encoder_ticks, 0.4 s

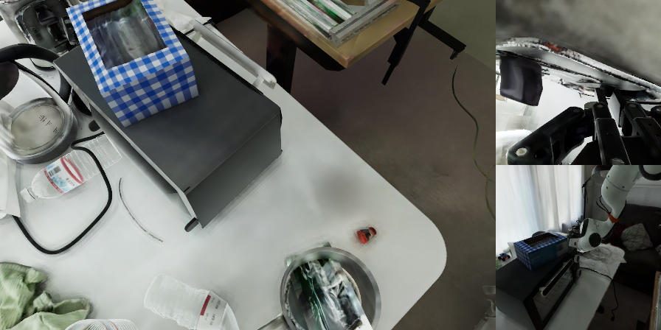R joints 6 30 -11 -120 -133 153 40, 652 -94 54, 68 -42 -60, -70 -15 -70, 12. Camera 685 651 610, -26 -36 -89, -79 62 -2
2118,2387,1923,687,532,3791,2503,12

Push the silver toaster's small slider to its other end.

2123,2362,1922,647,520,3772,2514,0
